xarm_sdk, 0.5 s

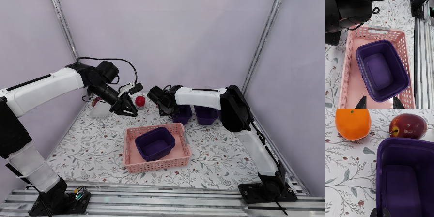R 414 -50 101, 66 -15 -73, -2 -98 18, 5. L 245 113 241, -10 -72 -69, -97 -7 22, 28. Camera -225 11 638, 78 -3 -63, -5 -100 -2
right.set_servo_cartesian([414.1, -50.5, 101.2, 165.8, -41.0, 8.2])
right.set_gripper_position(50)
left.set_servo_cartesian([244.7, 113.3, 240.9, 162.7, -43.6, -73.6])
left.set_gripper_position(263)

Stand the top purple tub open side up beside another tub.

right.set_servo_cartesian([421.4, -65.1, 83.4, 163.0, -42.2, 7.5])
right.set_gripper_position(0)
left.set_servo_cartesian([244.6, 113.3, 240.8, 162.7, -43.6, -73.6])
left.set_gripper_position(265)
